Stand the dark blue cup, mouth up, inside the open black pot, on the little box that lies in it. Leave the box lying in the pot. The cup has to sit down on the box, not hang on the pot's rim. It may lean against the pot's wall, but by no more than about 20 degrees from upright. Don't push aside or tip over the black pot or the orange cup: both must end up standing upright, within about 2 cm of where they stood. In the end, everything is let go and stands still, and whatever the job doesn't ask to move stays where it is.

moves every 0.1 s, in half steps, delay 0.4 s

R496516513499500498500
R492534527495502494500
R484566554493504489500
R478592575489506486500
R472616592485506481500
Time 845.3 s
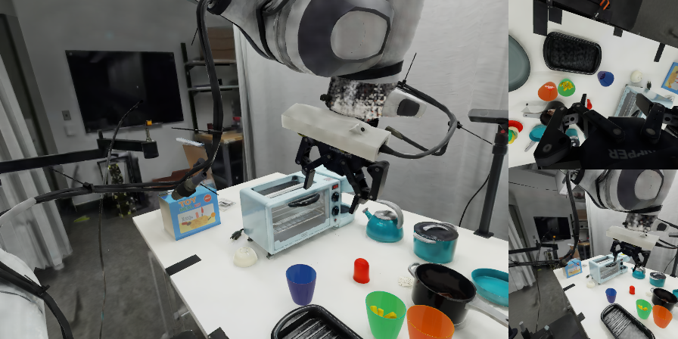C517 R524551361483595526429470564089e433463284

R471630598483506480500
R471638598482508478500
R474640594484508478500
R482642580484508478500
R488642569485508479500
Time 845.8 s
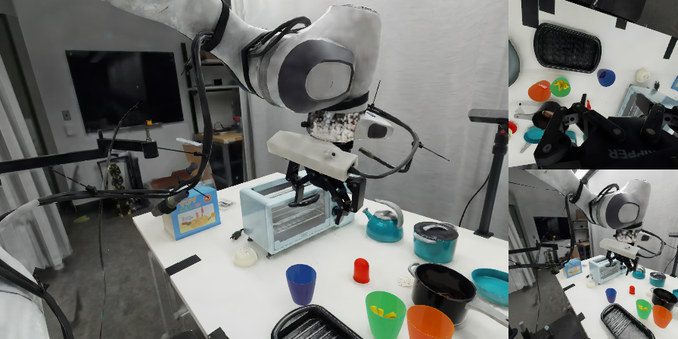C517 R520563372490597522428477566089e436463289

R495632551489508482500
R499622539492506485500
R503602524495506490500
R504584516497504495500
R505550510
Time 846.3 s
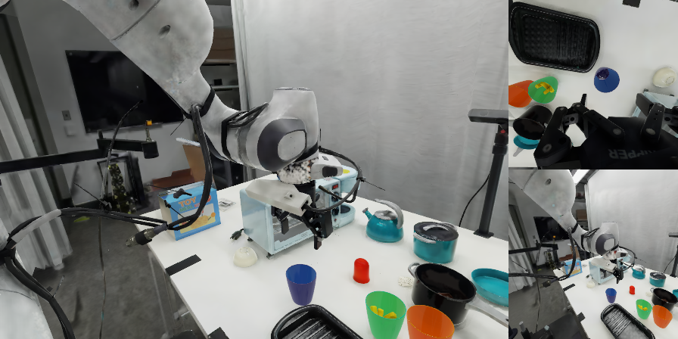C517 R514589388503599512428494570089e445465303

R506524508
R506504508
R508494509
R508492509
R508492507
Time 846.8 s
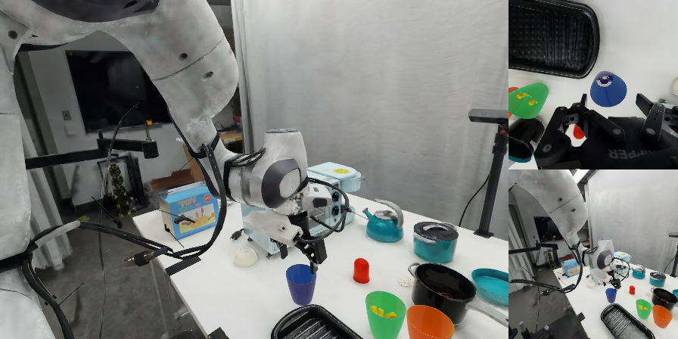C517 R513607391507599508430499571089e453469313

R505494506
R503496503
hold
hold
hold
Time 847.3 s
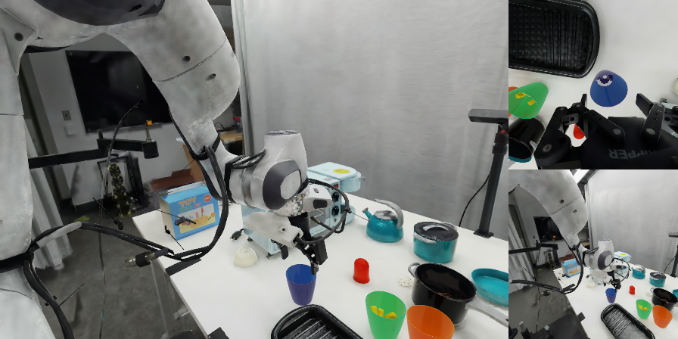C517 R514608392508599508430500571089e454470314

hold
R500506500
R500512500
R500518500
R500524500
R502528501
R502530501
R502530501
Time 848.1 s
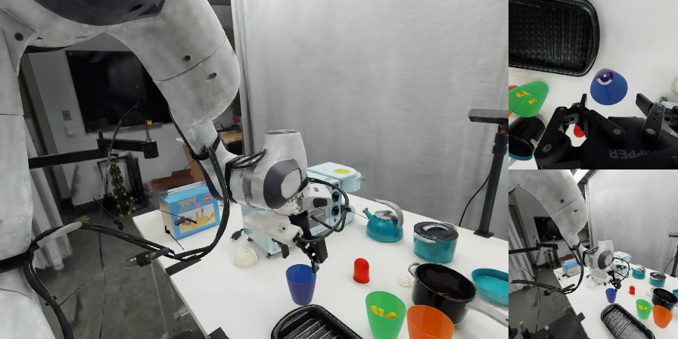C517 R514607392508599508430500572089e454470314

R502530501
R502528499
R502528499
R504528499
R504528499
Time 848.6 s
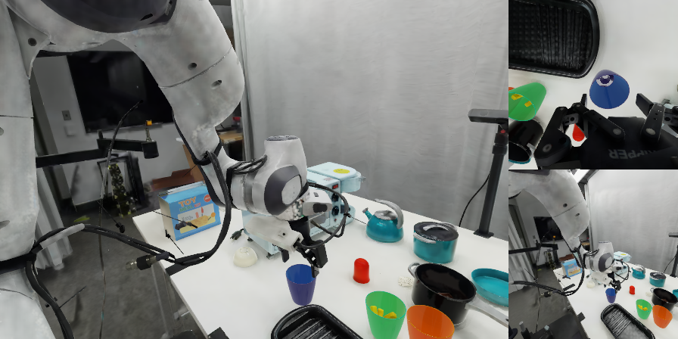C517 R514611392508599509430500572089e456471316

R504528499
R505528497
R505522497
R507516498
R507510498
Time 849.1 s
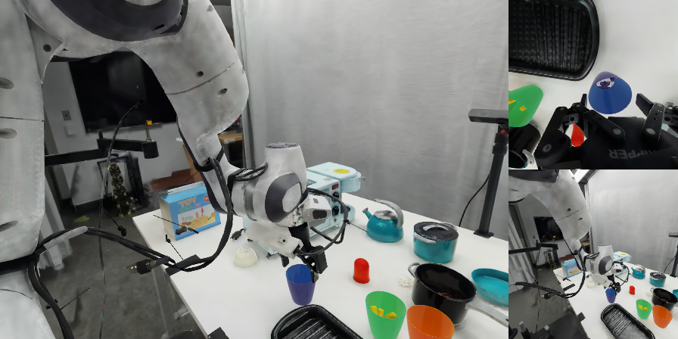C517 R514614392508599509430500571089e458472318

R507506498
R507506498
R507506498
R507506498
R504506499
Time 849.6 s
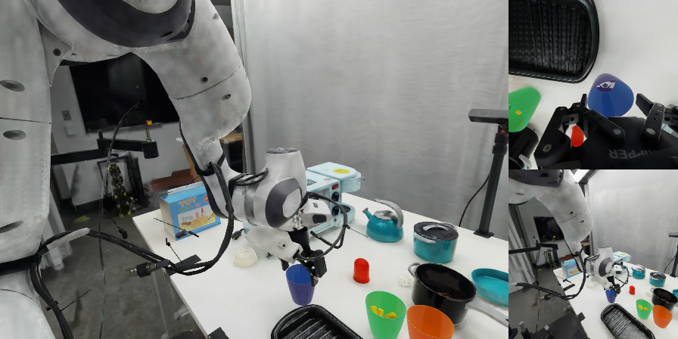C517 R514617392508599509430499571089e459473319

R502504501
hold
hold
hold
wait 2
R501498498500500500460
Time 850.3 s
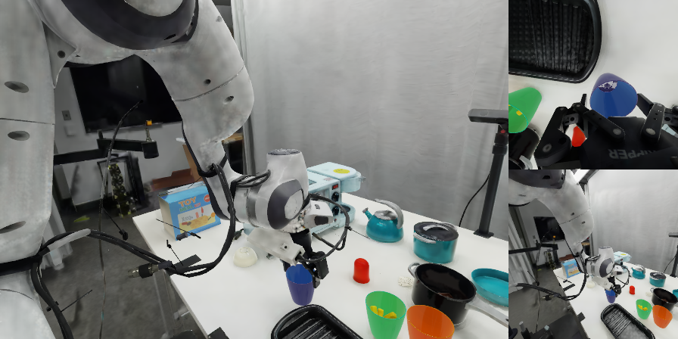C517 R515618392508599508430500572089e459474320

R501498498500500500460
R501498498500500500460
R500498500500500500460
R499498498500500500460
R499498498500500500460
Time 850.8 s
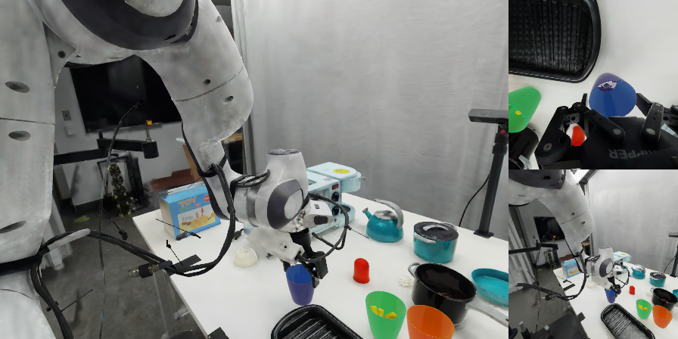C517 R515618392508599508430500572083e459474320

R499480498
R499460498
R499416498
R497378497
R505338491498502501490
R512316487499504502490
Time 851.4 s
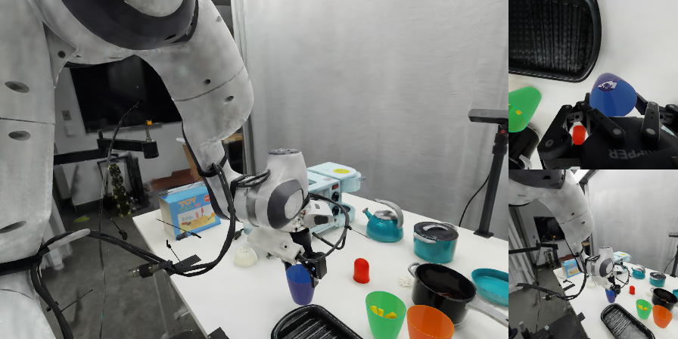C517 R515617393509599509430500572078e459473319

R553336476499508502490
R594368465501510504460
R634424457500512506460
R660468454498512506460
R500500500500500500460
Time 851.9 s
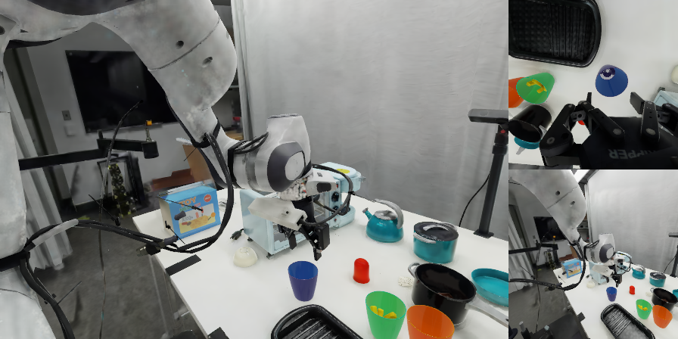C517 R519596394511599508432501573069e452468311

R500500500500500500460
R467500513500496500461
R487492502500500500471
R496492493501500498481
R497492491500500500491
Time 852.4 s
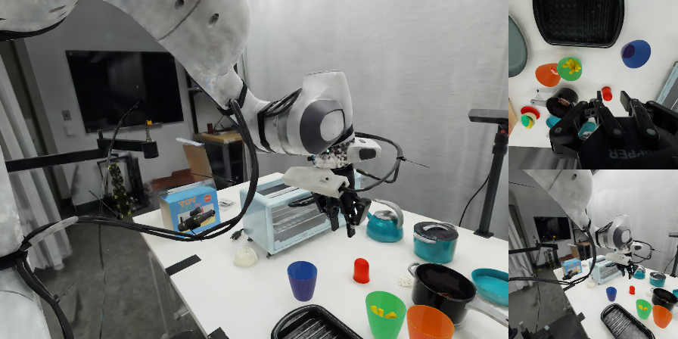C517 R538581387513599508438502578035e452467307

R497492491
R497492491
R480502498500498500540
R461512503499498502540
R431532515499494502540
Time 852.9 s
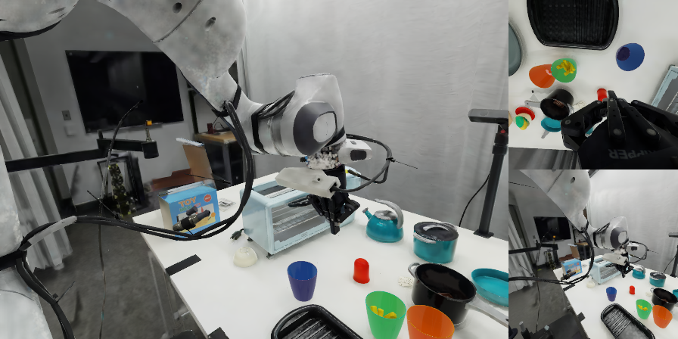C517 R535582389513599508437502577000e451467307

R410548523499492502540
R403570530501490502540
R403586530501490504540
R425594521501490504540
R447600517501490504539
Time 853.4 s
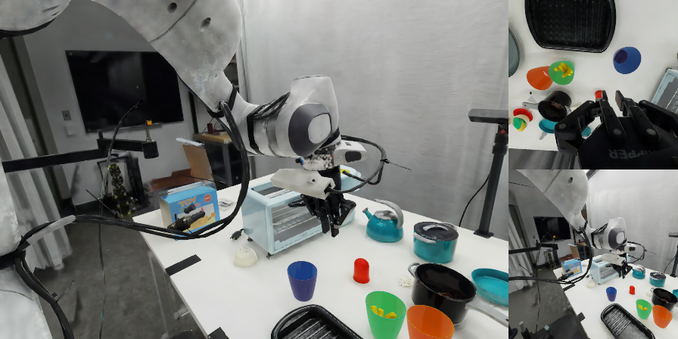C517 R531583389512599508436502577027e450467307

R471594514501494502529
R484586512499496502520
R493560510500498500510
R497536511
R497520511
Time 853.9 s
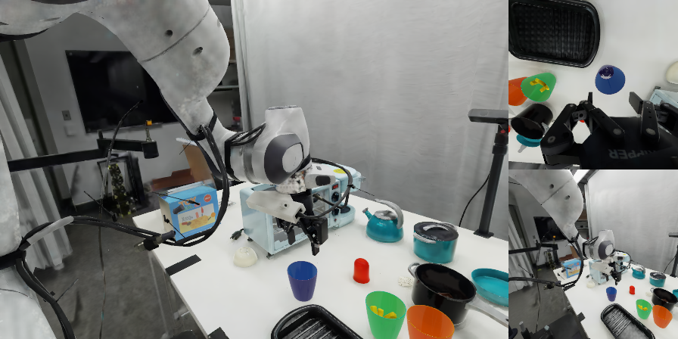C517 R517597393510599509431500572074e450467310

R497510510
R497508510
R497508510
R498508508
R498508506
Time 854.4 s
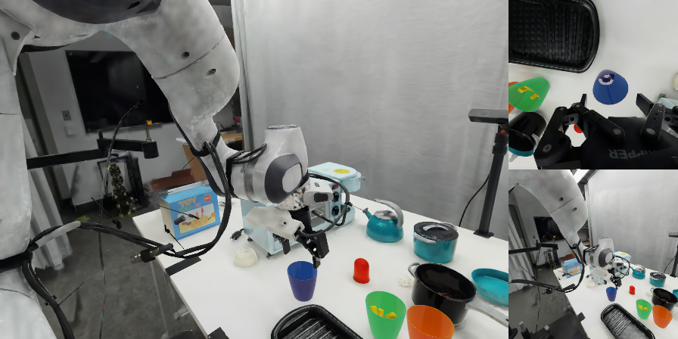C517 R515605393509599508430500571089e454470314

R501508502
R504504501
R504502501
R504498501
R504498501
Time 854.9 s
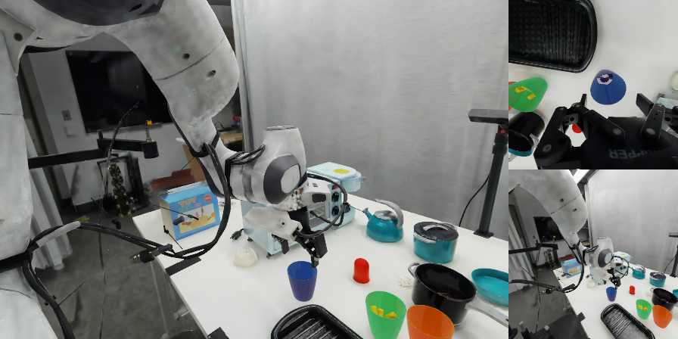C517 R515606394509599509430500571089e454470314

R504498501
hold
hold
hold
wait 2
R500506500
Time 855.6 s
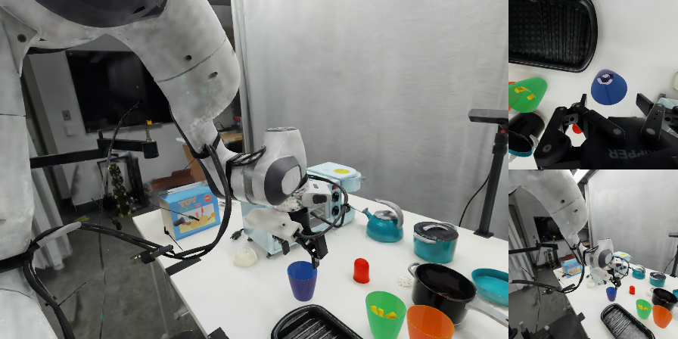C517 R515606394509599509430500572089e454470315

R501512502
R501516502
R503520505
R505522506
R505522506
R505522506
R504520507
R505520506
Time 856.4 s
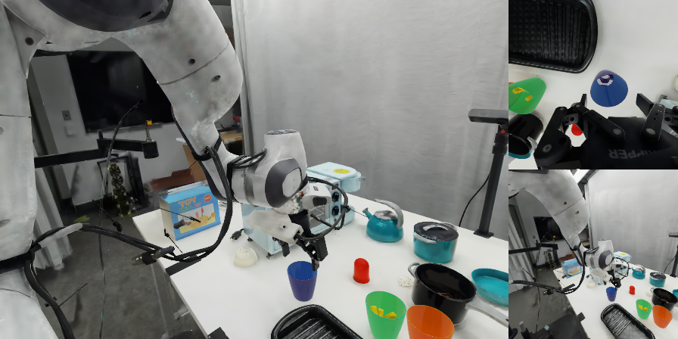C517 R515608395509599508430500571089e455471316

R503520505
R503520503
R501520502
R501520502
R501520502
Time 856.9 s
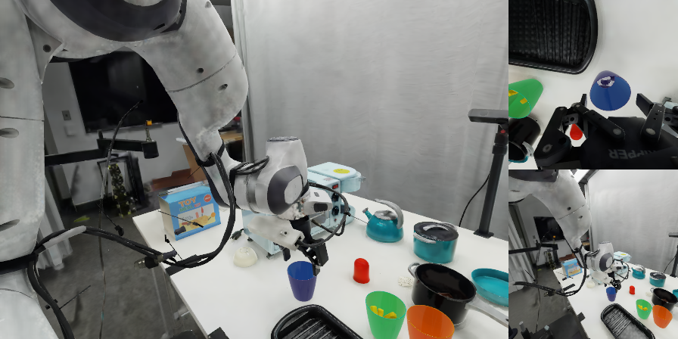C517 R516612395509599508430500571089e457472319

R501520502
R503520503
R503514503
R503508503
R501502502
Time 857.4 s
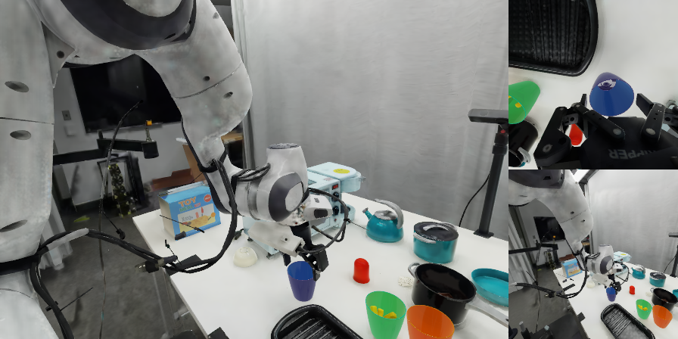C517 R516616395509599508430500571089e459474320

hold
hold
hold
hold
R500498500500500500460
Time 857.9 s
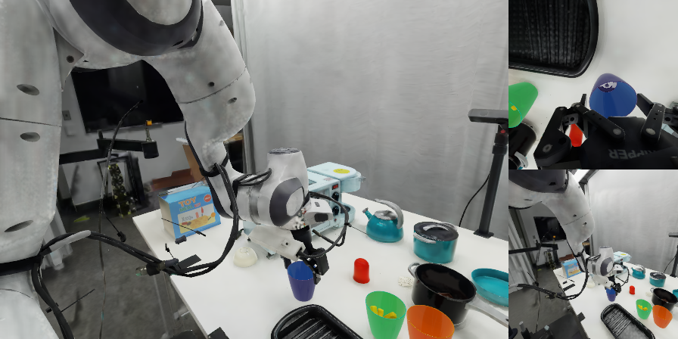C517 R516618395509599508430500571089e460475322

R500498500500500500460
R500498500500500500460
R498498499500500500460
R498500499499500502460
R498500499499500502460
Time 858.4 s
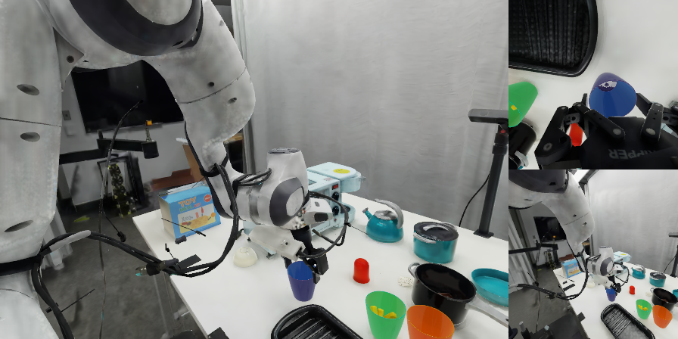C517 R516618396509599509430500571082e460475322

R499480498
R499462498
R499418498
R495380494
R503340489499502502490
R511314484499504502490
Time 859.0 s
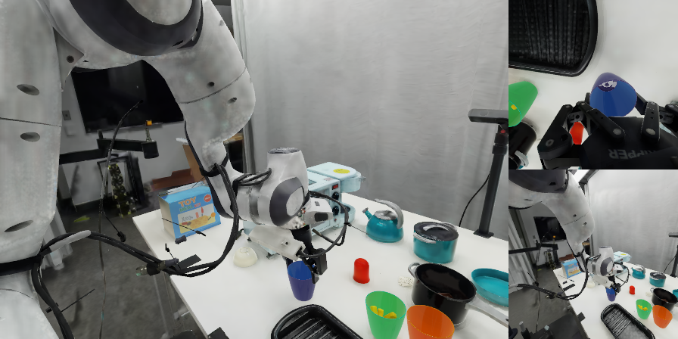C517 R516617396510599509430500571078e459474321

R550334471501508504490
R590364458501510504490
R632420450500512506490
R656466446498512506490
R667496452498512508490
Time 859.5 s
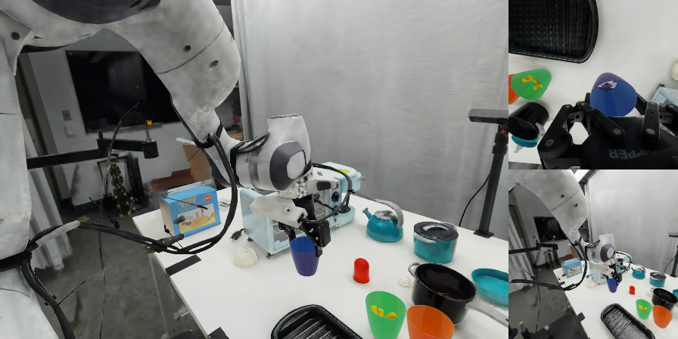C517 R520596397511599509432501573078e453469313

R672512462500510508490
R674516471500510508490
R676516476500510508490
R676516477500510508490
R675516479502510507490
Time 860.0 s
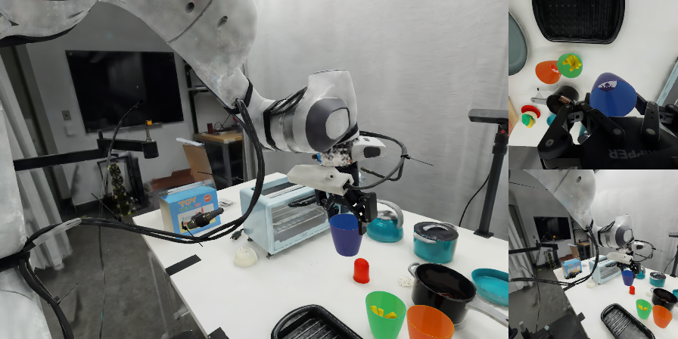C517 R545581386513599508440502580078e455469309

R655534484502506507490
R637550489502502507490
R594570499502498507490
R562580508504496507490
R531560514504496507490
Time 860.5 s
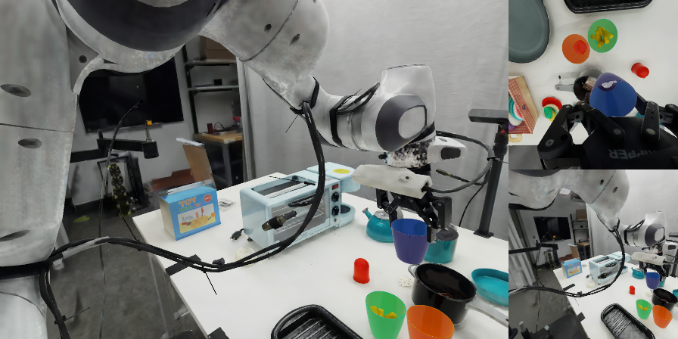C517 R577582378514599505448503586078e471478316

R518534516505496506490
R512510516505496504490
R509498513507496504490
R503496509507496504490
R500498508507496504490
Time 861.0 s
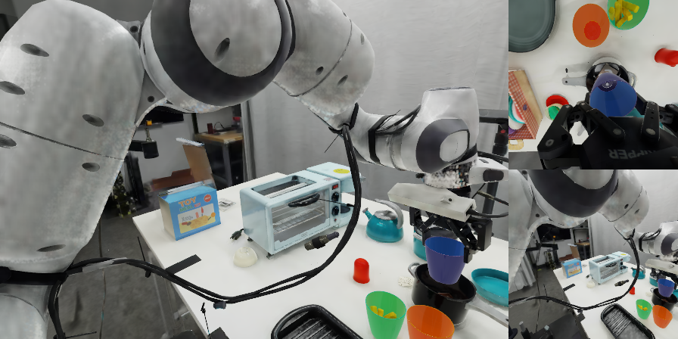C517 R591594375512599504451503587078e483489321

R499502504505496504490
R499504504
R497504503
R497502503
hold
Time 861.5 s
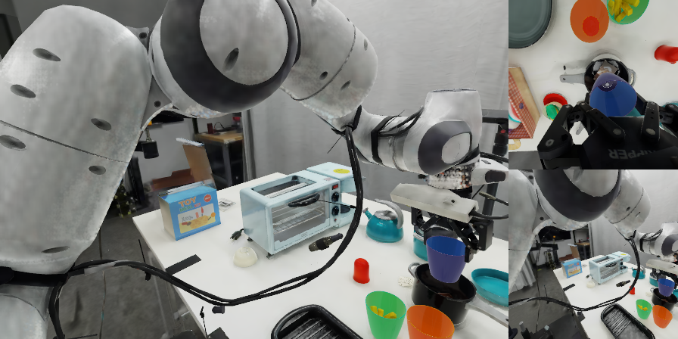C517 R593594376512599506450501587078e484490322

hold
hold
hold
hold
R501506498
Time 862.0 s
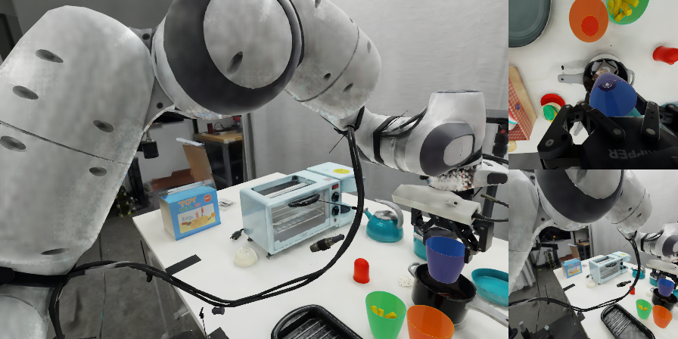C517 R593594377511599507449500586078e484491321

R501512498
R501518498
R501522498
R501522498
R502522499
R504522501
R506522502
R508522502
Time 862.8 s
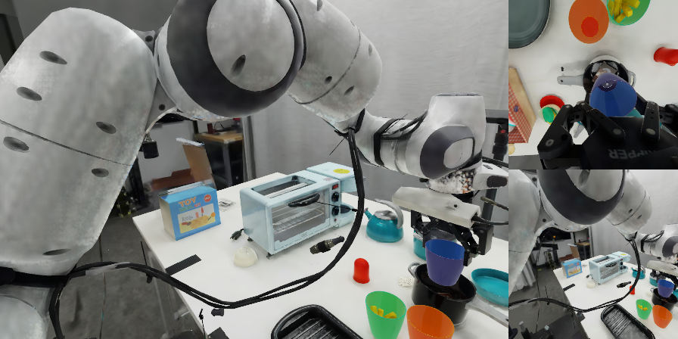C517 R592596377510599506449500586078e485491322

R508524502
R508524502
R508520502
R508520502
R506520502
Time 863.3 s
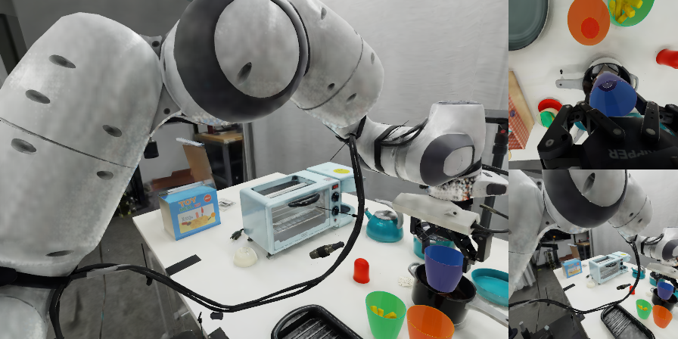C517 R592600376509599506449499586078e486493322

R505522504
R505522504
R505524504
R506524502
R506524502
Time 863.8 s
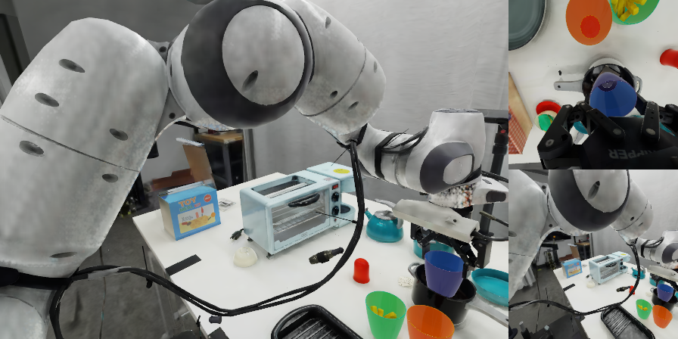C517 R592603376509599506449499586078e487494323

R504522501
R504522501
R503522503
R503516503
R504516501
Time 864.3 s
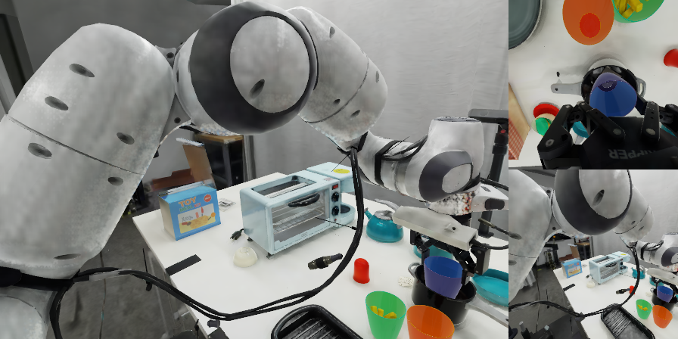C517 R592607376509599506449499586078e488496323

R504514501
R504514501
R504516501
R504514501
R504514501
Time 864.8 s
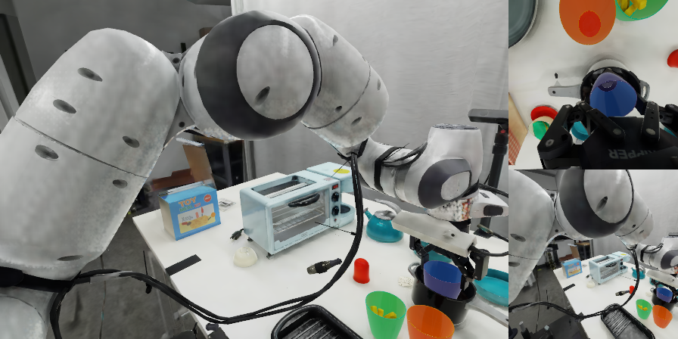C517 R592610376509599506449499586078e489497324

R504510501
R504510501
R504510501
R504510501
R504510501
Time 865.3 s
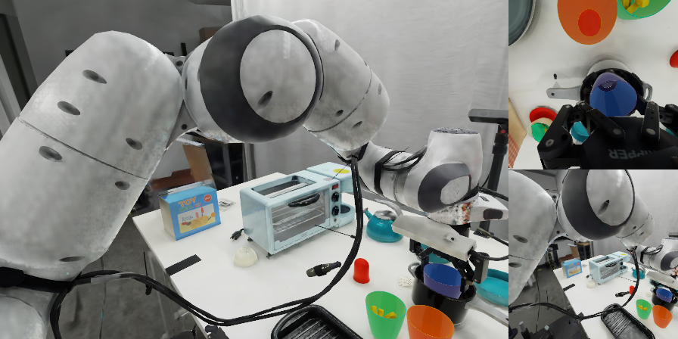C517 R592612376509599506449499586078e489498324

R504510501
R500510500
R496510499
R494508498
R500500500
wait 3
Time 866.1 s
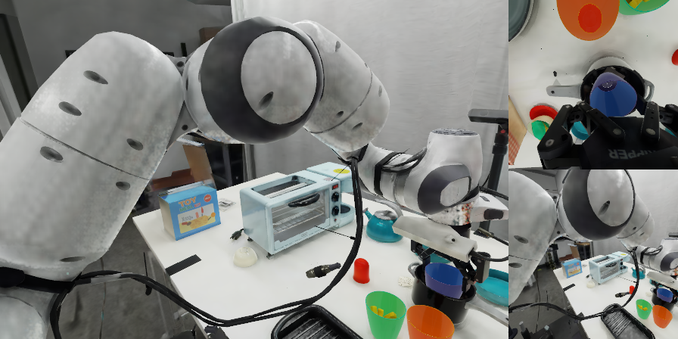C517 R594612377511599507449500586078e489498324

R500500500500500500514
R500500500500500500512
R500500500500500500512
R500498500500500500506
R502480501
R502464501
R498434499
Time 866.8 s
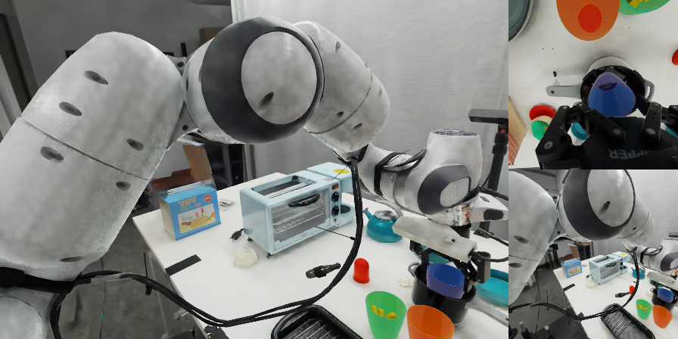C517 R594612377511599507449500586086e489498324

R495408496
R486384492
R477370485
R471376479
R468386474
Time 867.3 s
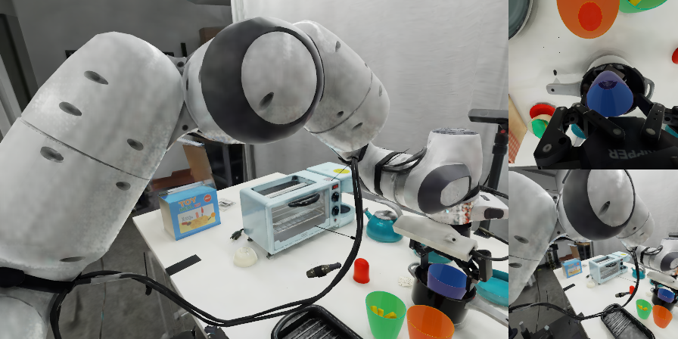C517 R594610377512599508449500586089e489497324

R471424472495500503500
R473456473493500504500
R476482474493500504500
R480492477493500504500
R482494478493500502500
